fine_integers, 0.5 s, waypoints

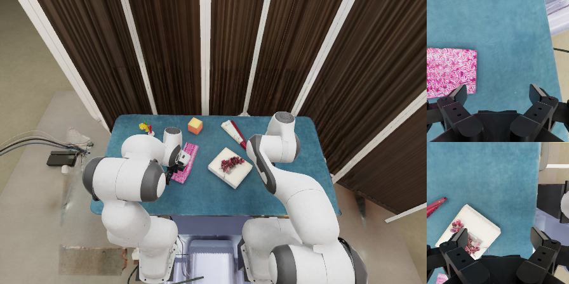R 327 -256 296, -1 -1 -100, -100 -1 1, 85. L 336 208 90, -27 10 -96, -90 32 28, 85. Camera -199 12 1251, 55 -2 -83, 1 -100 3
32719,-25600,29574,22180,-22033,-60,8498,33576,20794,9035,17053,-24196,-3558,8494

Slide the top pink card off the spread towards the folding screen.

32719,-25600,29574,22180,-22033,-61,8499,34072,20347,5966,16113,-24582,-4041,8493
